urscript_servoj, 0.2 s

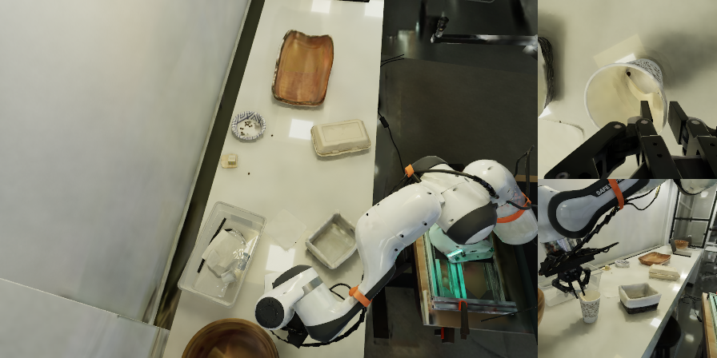R joints 18 39 13 -86 -17 110 72, 577 283 133, -16 -23 -96, 54 79 -28, 23. Camera 626 456 1303, 3 -46 -89, -100 -8 0
servoj([0.3166, 0.6889, 0.2349, -1.5068, -0.2997, 1.9124, 1.2540])
rq_move(188)

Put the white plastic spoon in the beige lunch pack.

servoj([0.3060, 0.6708, 0.2382, -1.5444, -0.2958, 1.9486, 1.2525])
rq_move(255)
